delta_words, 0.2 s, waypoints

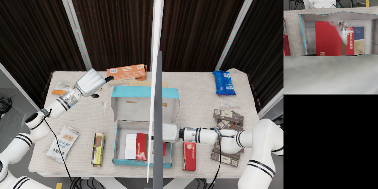R 74 1052 358, -21 96 -16, -97 -19 12, 52, tips -19 86 126, -34 128 144, -31 76 88, -43 78 70, -59 76 60. L -169 890 539, 42 87 25, 67 -49 56, 87, tips 2 72 139, 15 144 149, 19 75 87, 34 77 76, 49 78 63. Camera 1200, -1 87 49, 100 1 0

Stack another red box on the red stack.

R right 62 up 9 near 17 tipaway 0 close 20t500500500i500500500m500500500 L right 0 ccw 1 open 3t500501499i500499500m500500500
